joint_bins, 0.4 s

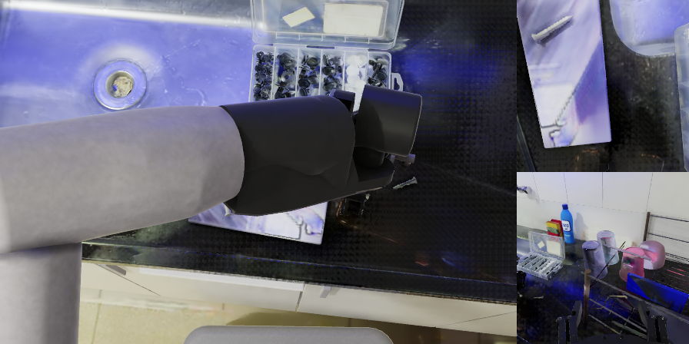R joints -50 29 92 -123 53 44 65, 258 -439 240, 90 33 -27, 34 -94 -1, 70. L joints -118 -6 126 -82 103 -43 43, 364 -84 18, -1 -8 -100, 97 -22 0, 4. Camera 157 9 861, 27 4 -96, 2 -100 -4

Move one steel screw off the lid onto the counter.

128 128 128 128 128 128 128 255 136 122 122 134 166 133 151 5
